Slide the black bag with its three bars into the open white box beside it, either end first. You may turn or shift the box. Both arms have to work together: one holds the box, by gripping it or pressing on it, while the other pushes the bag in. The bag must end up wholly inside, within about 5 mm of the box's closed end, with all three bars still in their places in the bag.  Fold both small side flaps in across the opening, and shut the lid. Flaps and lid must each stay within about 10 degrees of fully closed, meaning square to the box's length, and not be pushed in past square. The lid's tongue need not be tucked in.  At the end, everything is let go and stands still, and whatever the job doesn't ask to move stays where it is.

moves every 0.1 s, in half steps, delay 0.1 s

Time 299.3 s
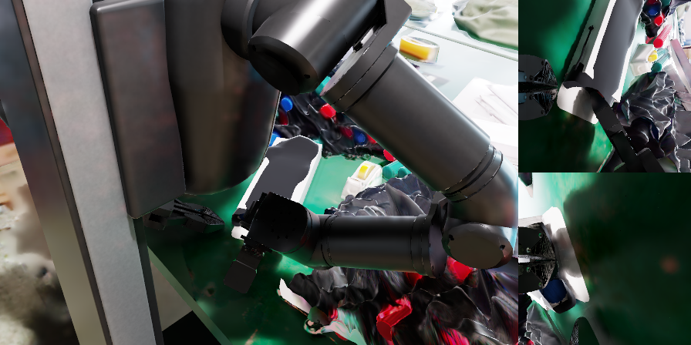C535 R504675457499565576410467527000e567595362 L482677456589545512513501401000e374587475

R502470509 L509504498
R504464509 L504502499
R505458512
R504452516
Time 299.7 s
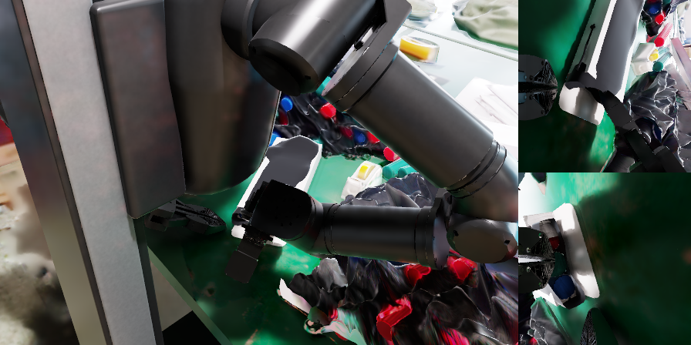C535 R503671457499566575410467527000e569594362 L483677455589545512513501401000e375588475

R505466514 L516500494
R503480513 L531500485
R503488511 L535496482
R503488511 L531496485
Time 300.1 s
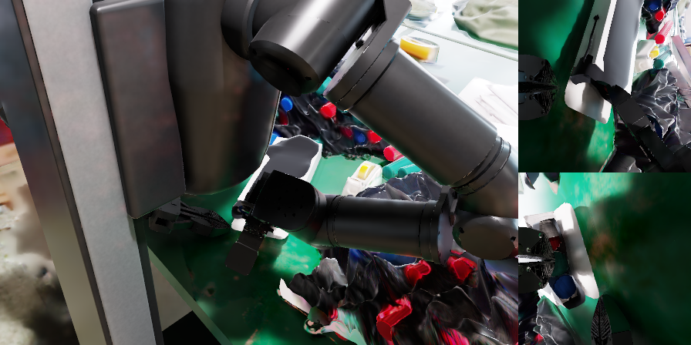C535 R503668457499566575410467527000e570593362 L487678453588545512513501401000e376589473

R503488511 L516496492
R503488511 L507496498
R504490509
R504492507
